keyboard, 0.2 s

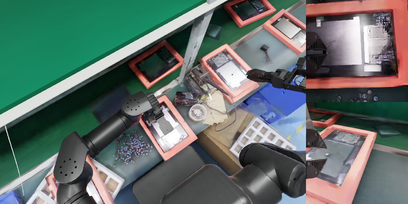R 537 815 433, -56 65 51, 54 76 -36, 20. L 17 861 191, 9 99 6, -85 11 -51, 8. Camera 924, 0 95 32, 100 0 0

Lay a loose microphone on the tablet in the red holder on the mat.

R> x1 L> d6 f10 w4 x7
